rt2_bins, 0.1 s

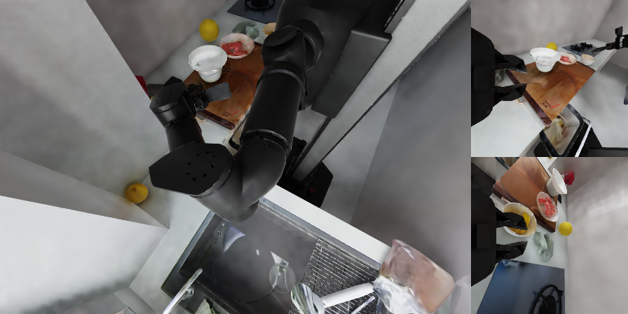R 319 -550 320, 70 48 -53, 41 -88 -25, 30. L 315 193 375, 36 -65 -67, -54 43 -72, 29. Camera -100 578 948, 25 -34 -91, -85 -52 -4

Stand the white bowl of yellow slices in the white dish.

0 130 130 124 128 128 128 172 128 128 128 128 128 128 172
